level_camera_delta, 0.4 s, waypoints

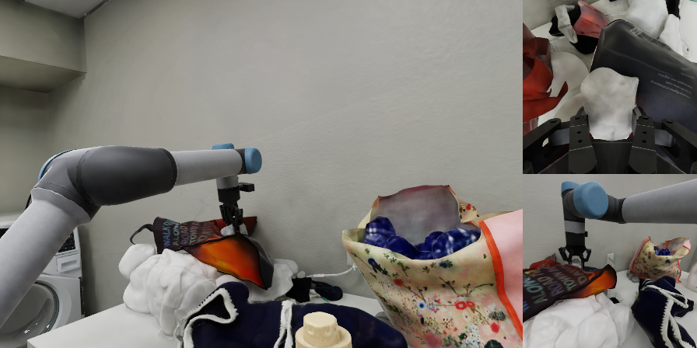R -109 200 1112, 5 99 11, 53 7 -85, 41. Camera 444, 0 1 100, 100 6 0

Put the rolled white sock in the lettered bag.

R497498500500500500461
